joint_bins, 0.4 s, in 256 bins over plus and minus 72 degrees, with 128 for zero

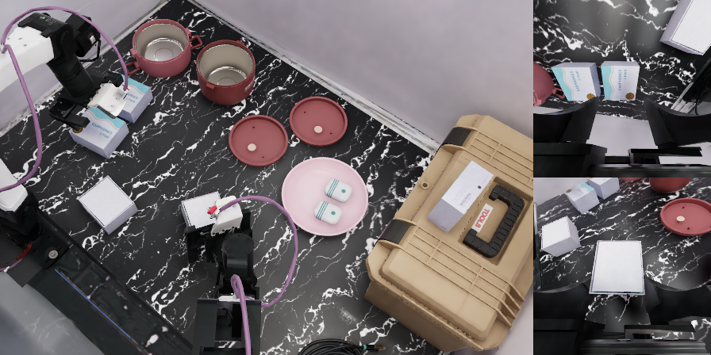R joints 38 95 23 53 -25 0, 255 -13 49, 41 85 -32, 87 -47 -13, 83. L joints 15 93 76 -75 17 94, 275 361 113, 5 -30 -95, -98 -19 1, 91. Camera -17 -356 1131, 37 27 -89, 63 -77 3

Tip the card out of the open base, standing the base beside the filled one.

132 134 134 134 126 136 215 128 128 128 127 127 128 255
